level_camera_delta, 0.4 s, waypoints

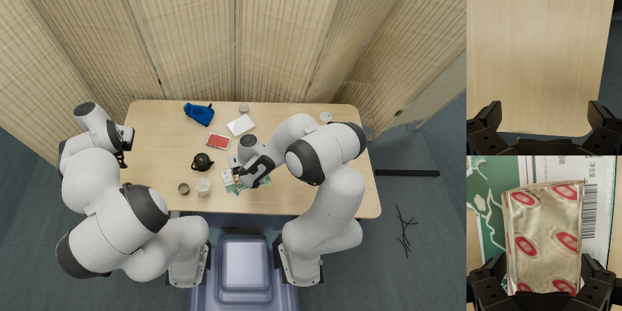R 53 1150 498, 1 100 -2, -22 2 97, 73. L -472 916 483, 0 100 0, 3 0 -100, 85. Camera 1173, -1 88 47, 100 1 0

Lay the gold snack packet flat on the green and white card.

R492506505502502502512 L500500500500500500500
